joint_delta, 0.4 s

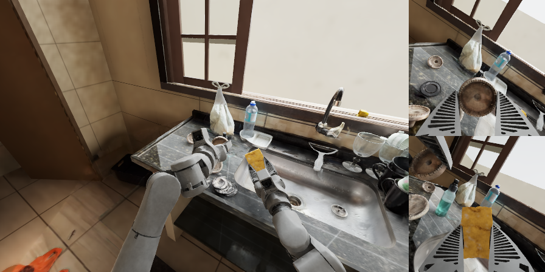R joints -74 -22 -13 -123 -13 -19 -15, 589 -209 92, 99 1 -11, 6 -87 49, 61. L joints 48 0 23 -127 -52 48 47, 617 -42 164, 87 -30 -40, -10 -88 46, 83. Base. Camera 51 23 583, 84 0 -55, 0 -100 0

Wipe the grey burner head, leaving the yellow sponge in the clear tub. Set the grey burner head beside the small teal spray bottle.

R524547492471515394505490 L487509456486499598467490 B500500500
